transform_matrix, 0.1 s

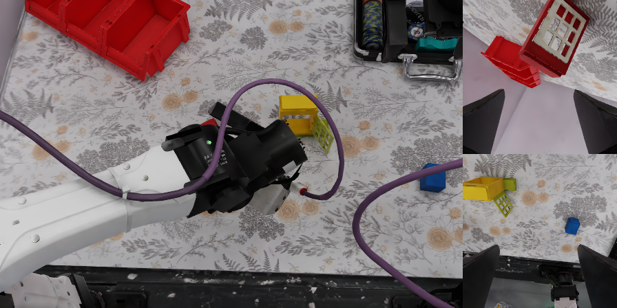R 331 -209 262, 32 8 -94, 6 -100 -7, 90. L 263 96 139, 58 15 -80, -73 53 -43, 84. Camera 7 -2 705, 37 8 -92, 2 -100 -8
right matrix: 0.946 0.061 0.317 0.331 0.036 -0.996 0.083 -0.209 0.321 -0.067 -0.945 0.262; gripper: 0.090
left matrix: -0.361 -0.730 0.581 0.263 -0.836 0.529 0.146 0.096 -0.414 -0.433 -0.801 0.139; gripper: 0.084

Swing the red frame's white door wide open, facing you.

right matrix: 0.947 0.064 0.316 0.331 0.041 -0.996 0.081 -0.208 0.320 -0.064 -0.945 0.261; gripper: 0.091
left matrix: -0.157 -0.825 0.542 0.266 -0.957 0.263 0.123 0.094 -0.244 -0.499 -0.831 0.141
